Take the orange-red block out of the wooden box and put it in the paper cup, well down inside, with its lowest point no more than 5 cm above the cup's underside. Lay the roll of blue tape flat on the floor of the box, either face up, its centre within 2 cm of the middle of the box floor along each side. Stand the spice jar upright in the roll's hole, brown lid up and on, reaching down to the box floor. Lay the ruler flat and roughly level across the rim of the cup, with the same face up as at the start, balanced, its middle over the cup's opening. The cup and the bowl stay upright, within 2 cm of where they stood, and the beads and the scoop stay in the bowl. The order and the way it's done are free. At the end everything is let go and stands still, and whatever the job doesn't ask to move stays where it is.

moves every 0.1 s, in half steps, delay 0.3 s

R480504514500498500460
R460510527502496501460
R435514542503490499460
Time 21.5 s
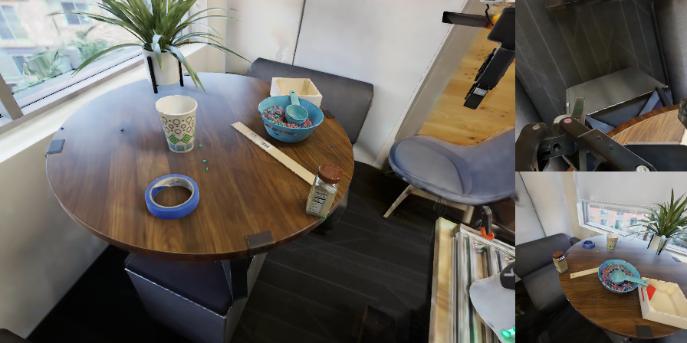C542 R617556370491598485437483424087e693491284

R418514552503486499465
R407512559503482499474
R425504551503486499483
R424504554502484501493
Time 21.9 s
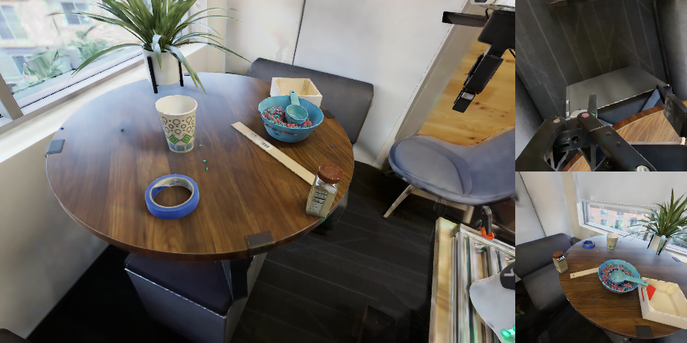C542 R610559374492599487440484421052e689488289

R422502558504484501500
R414502563504482501500
R428500554502484501500
R428504560502484501500
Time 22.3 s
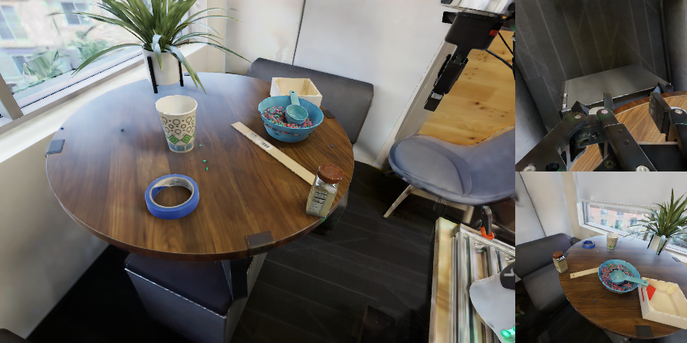C542 R600561380494599488446487417040e681483297

R425504568502484501500
R418506576504482501500
R431504564501484503500
R431506568501484503500
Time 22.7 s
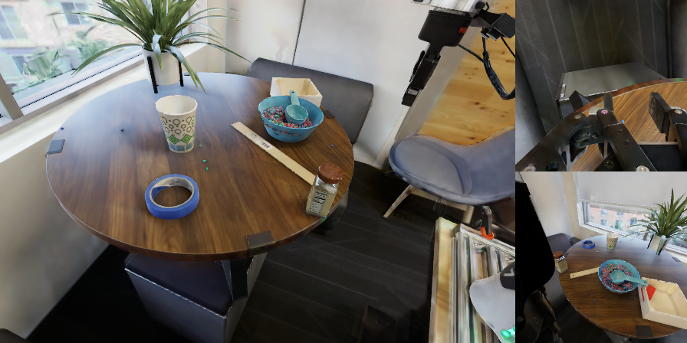C542 R592562386496599489452489413040e673481303

R429506574503484503500
R424506582504482501500
R435504569504484501500
R434506573504484501500
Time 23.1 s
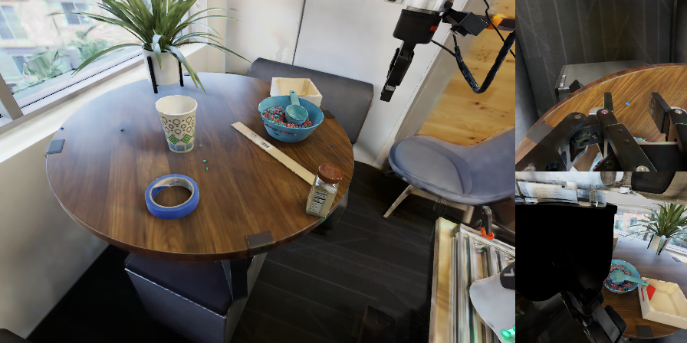C542 R583564394497599491458490410040e663480311

R430508578504484501500
R425508585504482501500
R438506573504484501500
R435508576504484501500
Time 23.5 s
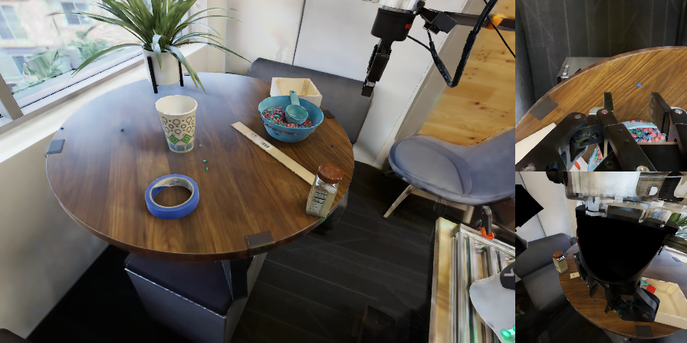C542 R574566404498600492466492406040e651481318

R433510579504482501500
R429510586506482502500
R440508573504484501500
R438510577504484501500
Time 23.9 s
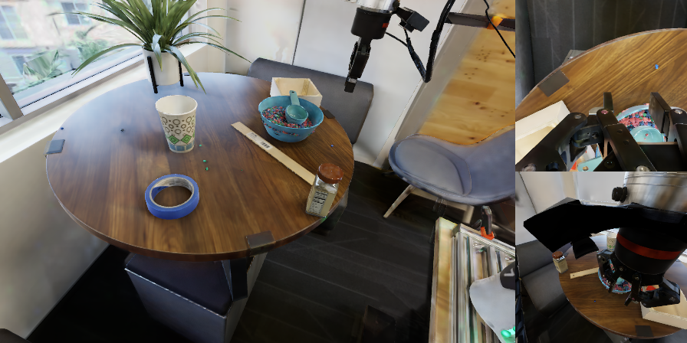C542 R567568412499600494473494404040e642483323

R437512581504484501500
R432512588504482501500
R444510575504486501500
R442514572502484501500
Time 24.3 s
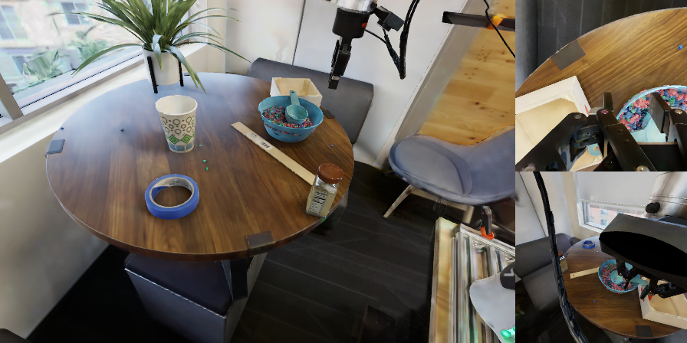C542 R559570421500600496480496402040e633487330

R445514567502484501500
R446512563500484500500
R451510554500486500500
R459508546498488499500
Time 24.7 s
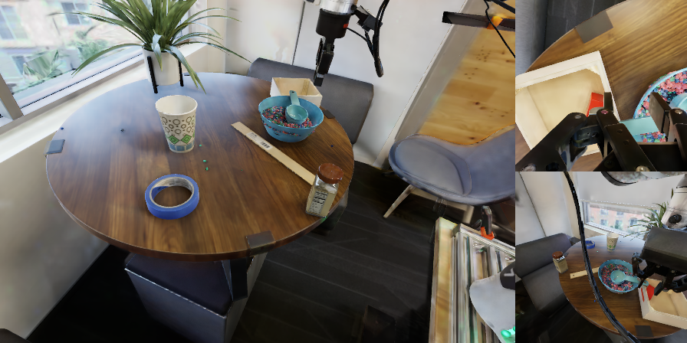C542 R551573431500600500487500401040e624493336

R465508536497492501500
R470506529497494501500
R476506523497494503500
R478504517497496503500
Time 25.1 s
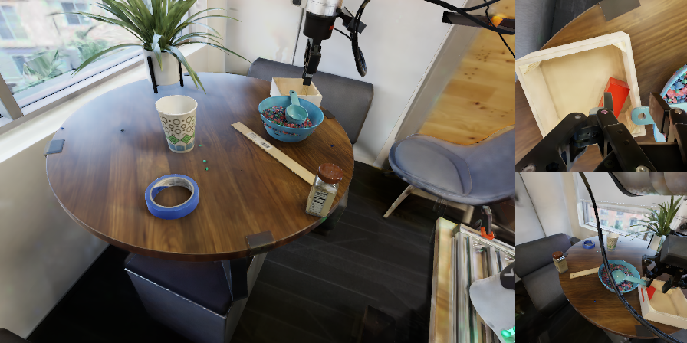C542 R546576437501600501492501400040e618499341

R481504516497496503500
R482502514
R482504514
R485500511
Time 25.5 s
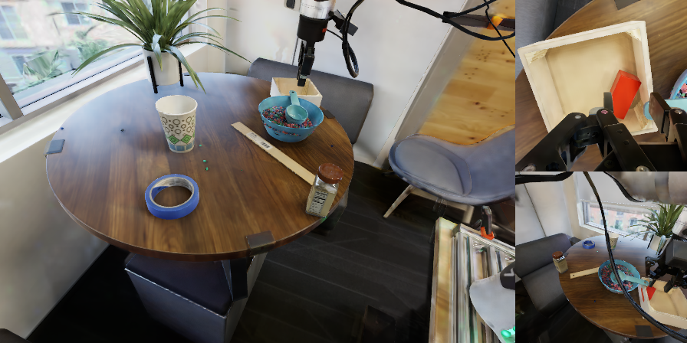C542 R543579439501600501493502400040e616502343

R488498508
R492494505
R494492504495496502500
R495490502495496502500
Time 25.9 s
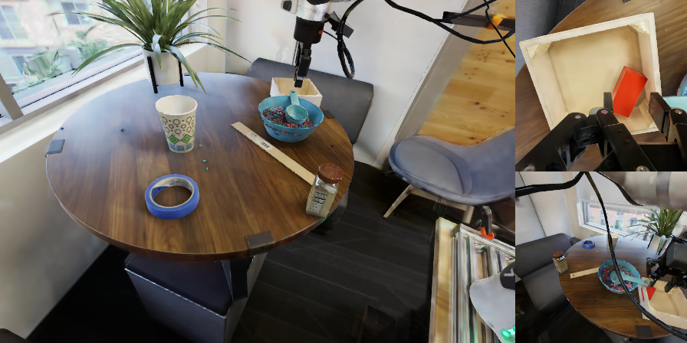C542 R542580441501600502493502400040e615504345

R495490502
R496492505
R497496503
hold
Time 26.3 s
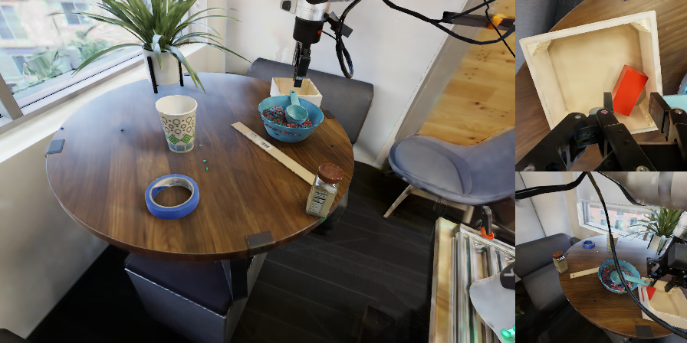C542 R541580441500600500494500400040e614505345

hold
hold
hold
hold
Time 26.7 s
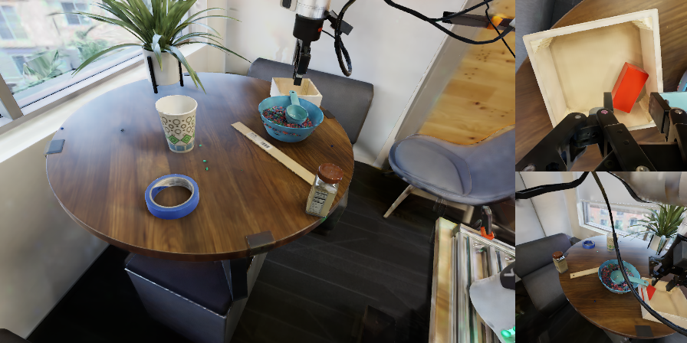C542 R541579441500600499495499400040e614505346

hold
R516500502500490500500
R529502507500478500500
R544508508500468500500
R553512507500464500500
R543524499500474500500
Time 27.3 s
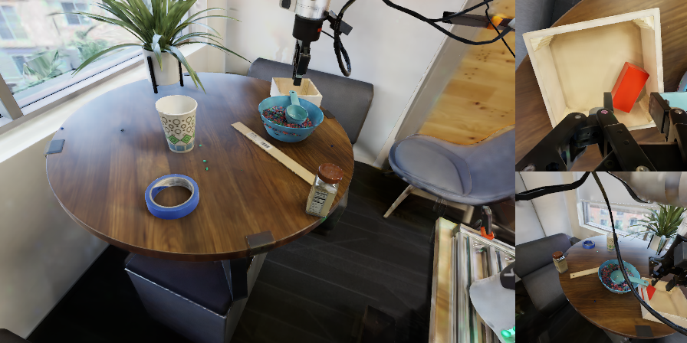C542 R542579443500600499501499400040e615506347

R529530492502486501500
R515544489504492501500
R507554488506496502500
R506562489506498502500
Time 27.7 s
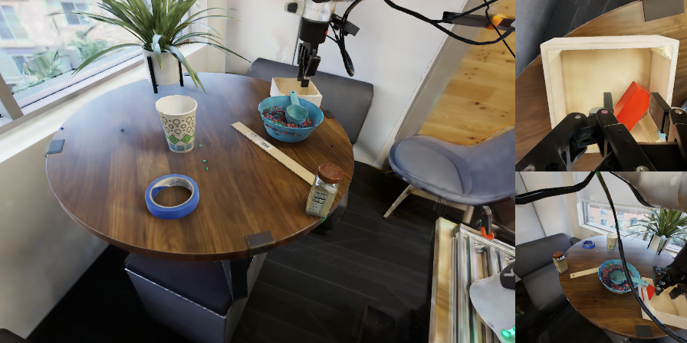C542 R547582444501600498513497401040e616505348

R507564494
R506546496
R505528498
R497512501506498500500
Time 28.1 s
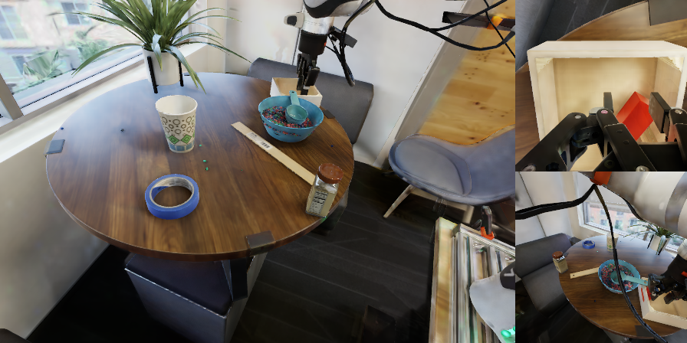C542 R547592443500600497514497401040e616505348

R490506503506498502500
R489506511506498502500
R493506519506498500500
R493504529506500500500
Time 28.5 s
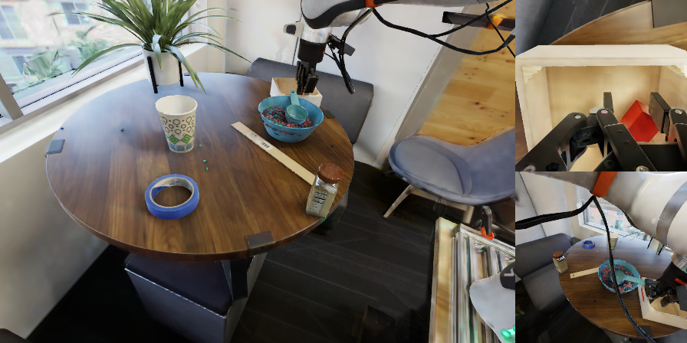C542 R547594443501600497514497401040e615506348

R494504538506500500500
R493504542
R491504541
R488504538
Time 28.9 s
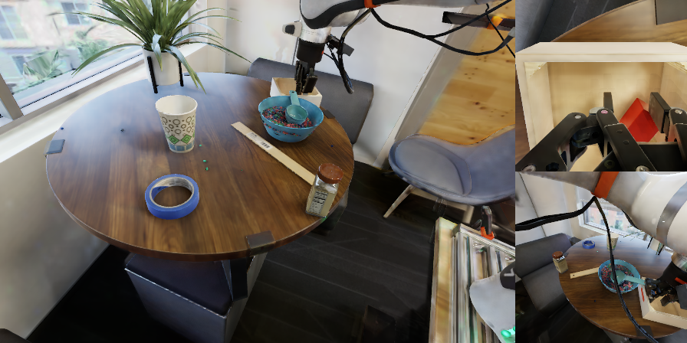C542 R547594444500600498514498401040e615507349

R484504537
R485504533
R489504530
R492502521
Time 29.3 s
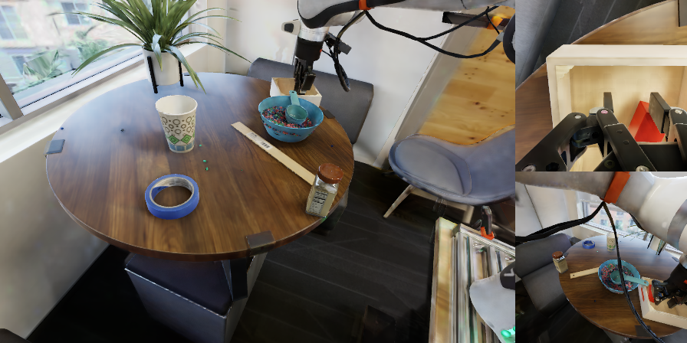C542 R546594450500600500514500401040e614510352

R493502512
R497496507
R503490503
R503474503
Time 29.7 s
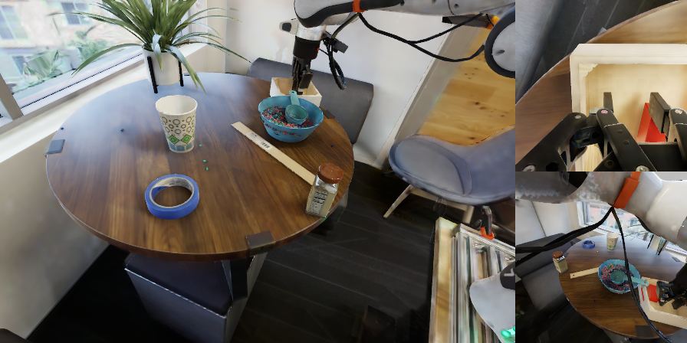C542 R545594453501600500514500401040e613514354

R502458501
R489458485492500505500
R477466472485500511500
R470478465482500513500
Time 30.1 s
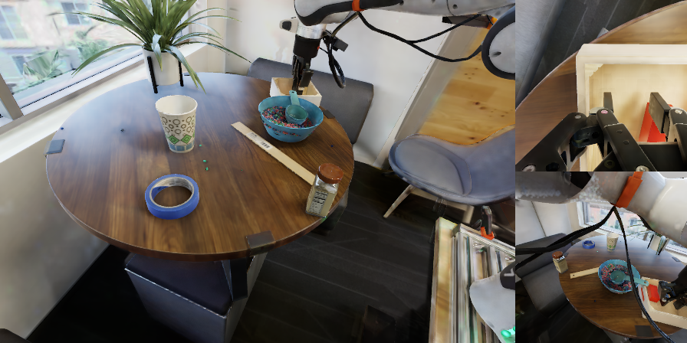C542 R546592454501600500514500401040e613514355

R479488477488500510500
R482496480488500508500
R481502482491500507500
R482504485491500507500
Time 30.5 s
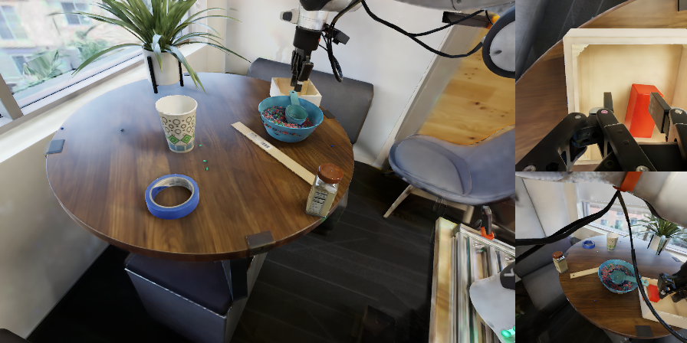C542 R542588449495600492514493401040e613514356

R482504485492500505500
R483504487492500505500
R483502487492500505500
R485502488492500505500
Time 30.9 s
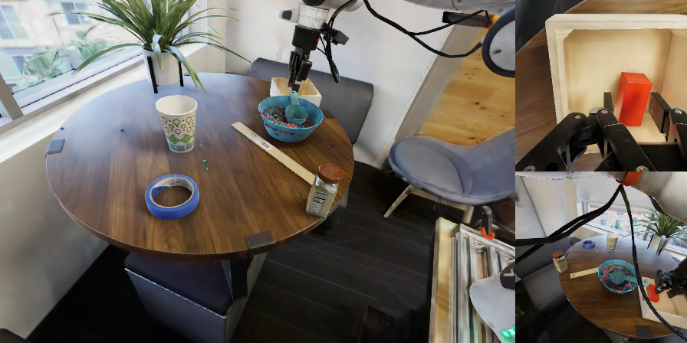C542 R540588446491599486515488402040e614515357

R488502491494500504500
R493502497
R496502500
hold
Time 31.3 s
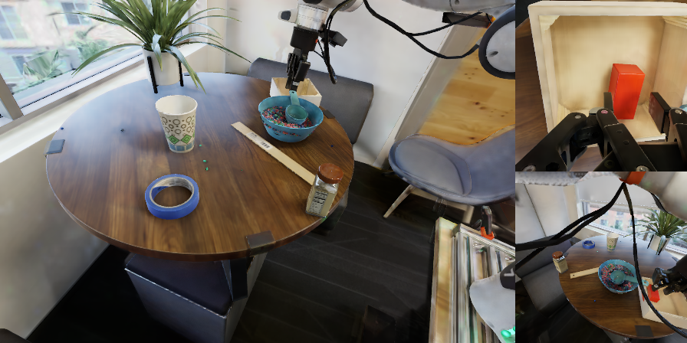C542 R538588444489598483515484402040e614516358

hold
hold
R498504499494506498500
R499506497491510496500
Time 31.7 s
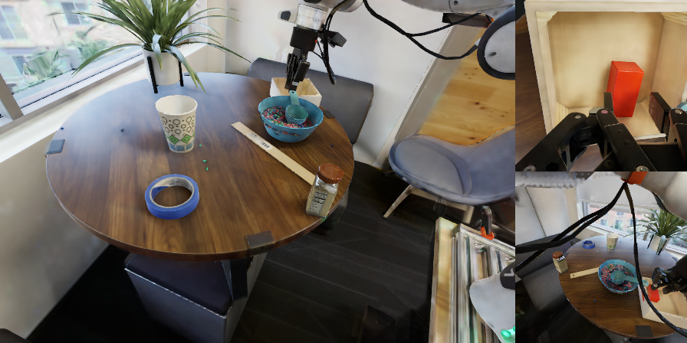C542 R537588444488598482515484402040e614517358

R497516497487516495500
R496524499485520494500
R494524500489518494500
R494524504495514496500
R492520503499510497500
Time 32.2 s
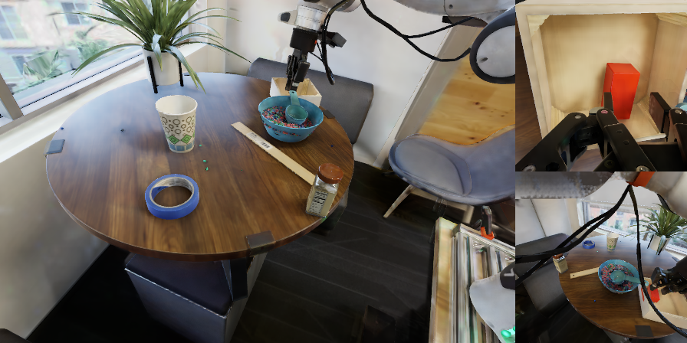C542 R538589443489597476512478403040e613520360

R493516502499508497500
R493514502501508498500
R495516502501508498500
R495516502501508498500
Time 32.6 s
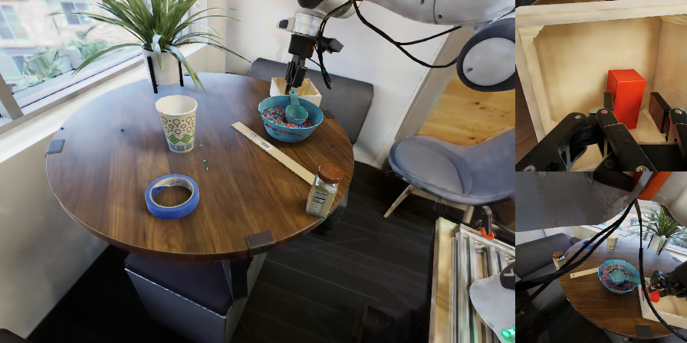C542 R538593443490596474509475404040e613523362

R494512504503508499500
R494508504503508499500
R494504504503508499500
R493502506503508499500
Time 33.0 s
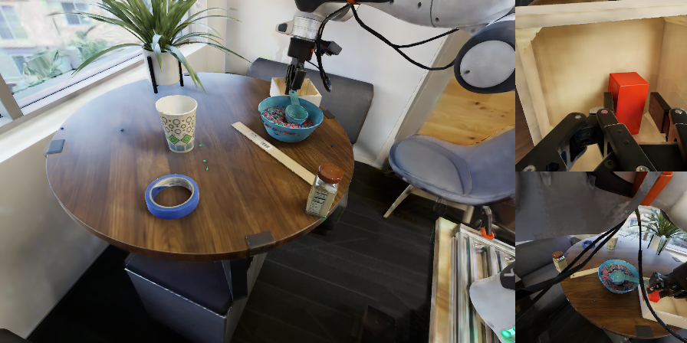C542 R538595443490596473509474404040e612524363

R493502506503508499500
R493502506503508499500
R493502506504506500500
R493502506
R497502503
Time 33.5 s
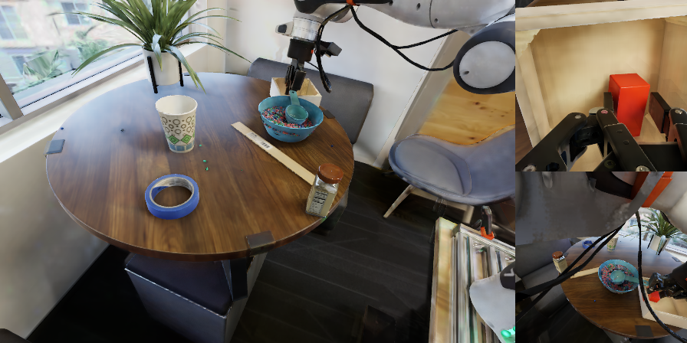C542 R538595443490596473507474404040e612524363

hold
R503504499
R503504497
R503504497
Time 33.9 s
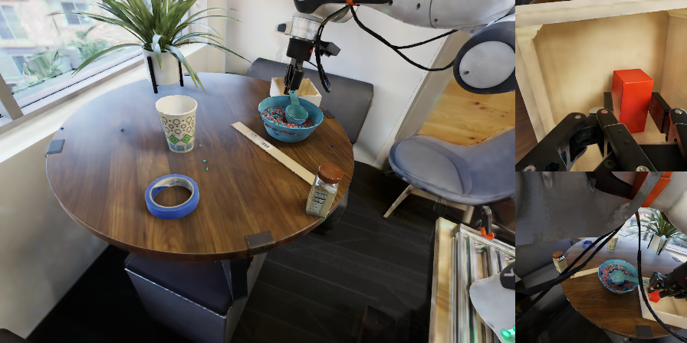C542 R537595444489596475505475403040e612524363

R505502498
R505498498
R507496498
R505496498
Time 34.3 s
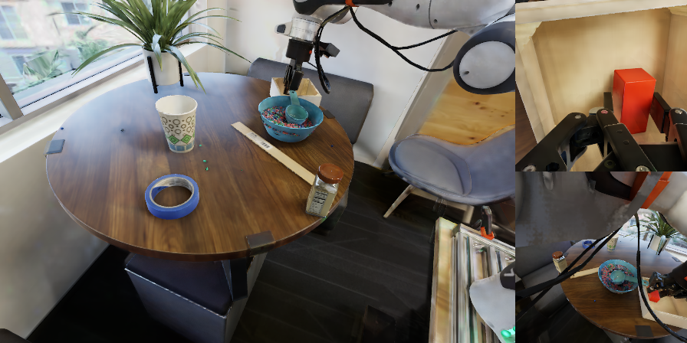C542 R536596443489596475505475403040e612524362

R505494498
R503494497
R503496499
R503496499
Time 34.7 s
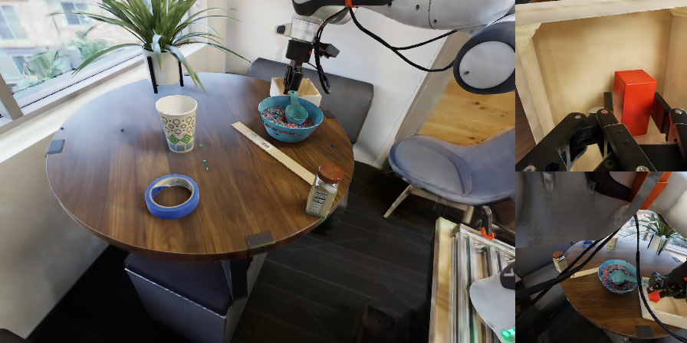C542 R537596443490596475505476403040e612524362

hold
hold
hold
hold
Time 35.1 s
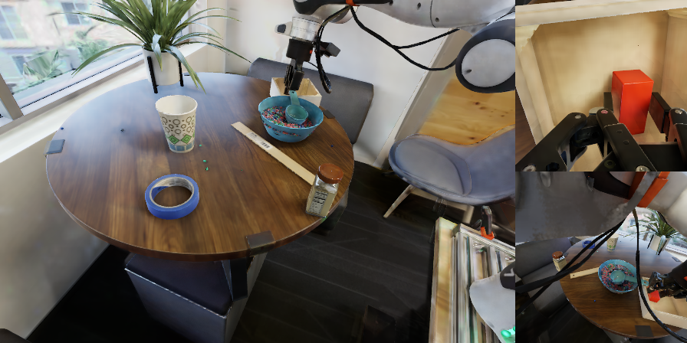C542 R537596443490596475505476403040e612523362

hold
R500502500499500502460
R500502500499500502460
R500500500499500502463
R499500502499500502468
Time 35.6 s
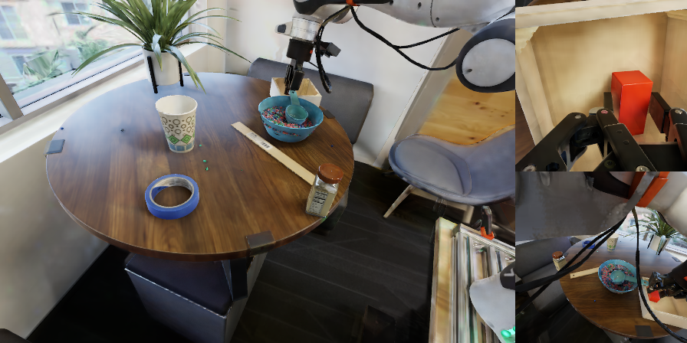C542 R537596443490596475505476403037e612523362

R499500502499500502468
R499500502499500502468
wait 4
R502482507
R504462512
R506420513504502501490
R505384508507504503490
